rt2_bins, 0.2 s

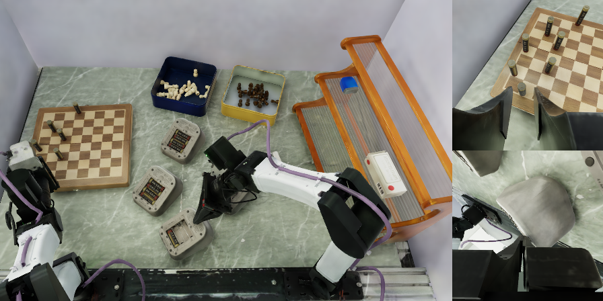R 158 18 82, -11 58 -81, -11 -82 -57, 0. L 279 440 103, 86 41 -31, 43 -90 1, 29. Camera -171 -6 968, 51 -5 -86, -2 -100 5

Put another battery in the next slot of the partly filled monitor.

0 128 128 128 128 128 128 255 132 130 120 127 131 129 168
